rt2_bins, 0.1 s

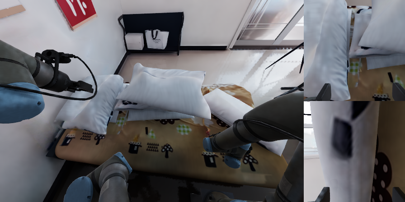R 473 -555 108, 82 -49 -31, -26 16 -95, 87. L 373 375 570, 49 1 -87, 3 -100 0, 88. Camera 68 -3 907, 62 11 -78, 12 -99 -5

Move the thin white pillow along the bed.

0 132 126 127 128 128 128 1 128 128 128 128 128 128 0
